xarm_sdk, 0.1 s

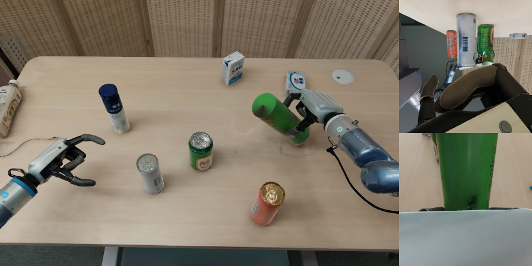R 472 -219 118, 7 71 -70, 99 4 14, 65, tips -19 85 126, -35 140 140, -38 86 86, -49 82 73, -63 83 57. L 318 258 130, 2 -99 -11, 100 2 0, 95, tips -1 69 138, 7 157 140, 18 81 83, 34 79 73, 50 85 61. Camera 2 0 704, 58 2 -81, 3 -100 0
right.set_servo_cartesian([472.5, -218.5, 118.4, 168.5, -44.5, 100.4])
right.set_gripper_position(533)
right.move_thumb(-19.3, 84.8, 126.0)
right.move_index(-35.1, 139.8, 139.6)
right.move_middle(-37.9, 86.1, 86.4)
right.move_ring(-49.5, 82.4, 72.7)
right.move_little(-63.5, 83.0, 56.5)
left.set_servo_cartesian([318.4, 257.9, 129.9, 178.3, 83.7, 89.6])
left.set_gripper_position(795)
left.move_thumb(-1.1, 68.8, 137.6)
left.move_index(6.8, 157.2, 139.9)
left.move_middle(17.6, 81.1, 83.4)
left.move_ring(34.3, 78.9, 72.8)
left.move_little(50.1, 85.5, 61.0)

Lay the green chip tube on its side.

right.set_servo_cartesian([468.7, -218.8, 113.6, 169.8, -36.6, 102.5])
right.set_gripper_position(155)
right.move_thumb(-19.4, 84.2, 126.4)
right.move_index(-35.1, 139.6, 139.6)
left.set_servo_cartesian([318.4, 257.9, 129.7, 178.2, 83.6, 89.5])
left.set_gripper_position(850)
left.move_thumb(-1.1, 69.2, 137.4)
left.move_index(6.9, 156.7, 140.0)
